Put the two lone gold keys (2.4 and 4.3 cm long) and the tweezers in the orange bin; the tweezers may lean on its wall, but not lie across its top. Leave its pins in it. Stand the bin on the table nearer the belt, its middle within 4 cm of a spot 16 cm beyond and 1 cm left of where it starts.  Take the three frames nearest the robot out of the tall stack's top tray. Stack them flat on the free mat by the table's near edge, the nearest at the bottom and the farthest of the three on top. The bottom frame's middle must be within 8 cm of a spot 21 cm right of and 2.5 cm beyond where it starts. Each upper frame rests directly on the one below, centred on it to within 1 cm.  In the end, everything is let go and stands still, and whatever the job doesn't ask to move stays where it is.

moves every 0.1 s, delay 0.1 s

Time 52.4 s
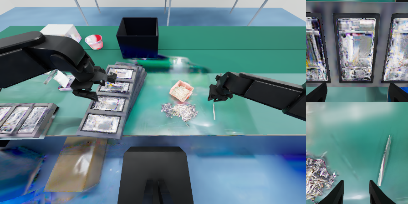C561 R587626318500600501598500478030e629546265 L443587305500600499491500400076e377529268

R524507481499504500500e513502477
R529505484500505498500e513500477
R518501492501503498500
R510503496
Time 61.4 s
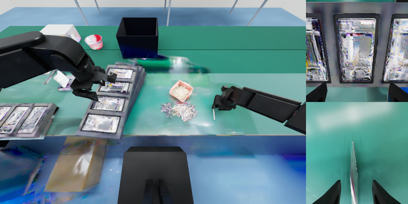C561 R601642312500600502596501472038e632552257 L443587305500600499491500400076e377529268

R495511492
R495511492
R495511492
R495508494
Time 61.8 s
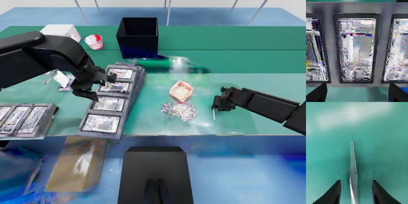C561 R601643312500600502596501472038e632552257 L443587305500600499491500400076e377529268

R498504497
hold
R500501499
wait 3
R499501500500500500495
R500500500500500500495
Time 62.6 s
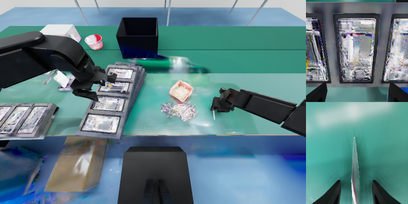C561 R600645310500600500596500472037e631554257 L443587305500600499491500400076e377529268

R500500499500500500493
R500500499500500500493
R500500499500500500493
R500500500500500500493
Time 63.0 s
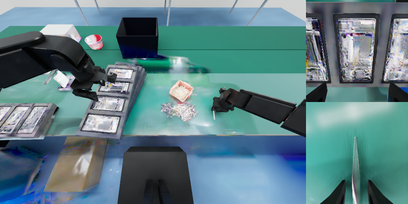C561 R600645310500600500596500472026e631554257 L443587305500600499491500400076e377529268

R500500500500500500493
R500500500500500500493
R500500500500500500493
R500500500500500500494
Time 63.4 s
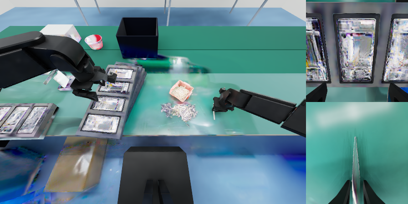C561 R600645310500600500596500472014e631554257 L443587305500600500491500400076e377529268

R500500500500500500495
R500500500500500500495
R500500500500500500495
R500500500500500500495
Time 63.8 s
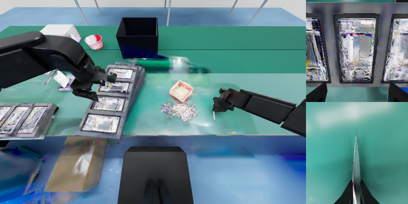C561 R600645310500600500596500472008e631554257 L443587305500600500491500400076e377529268

R500500500500500500495
R500500500500500500506
R500489500
R500478500
R498470503
